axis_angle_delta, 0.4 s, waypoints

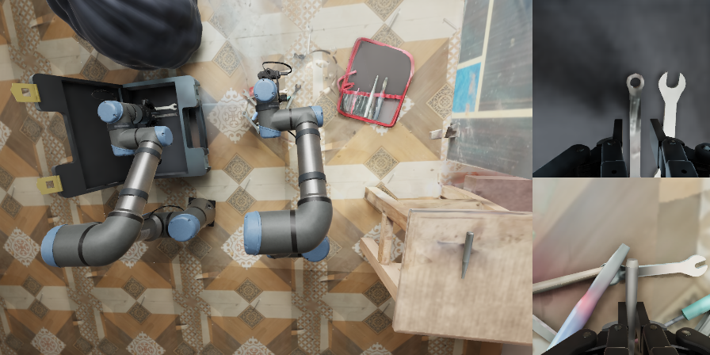R 572 -26 18, -1 0 -100, 14 -99 0, 9. L 455 500 43, 0 0 -100, 98 20 0, 25. Camera 470 -143 1175, -21 9 -97, 10 -99 -12

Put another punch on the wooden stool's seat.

right position: 0.1 0.0 3.0; rotation: 0.27 -0.95 0.15 0.2; gripper: 0.0
left position: 0.0 0.0 0.0; gripper: 2.4
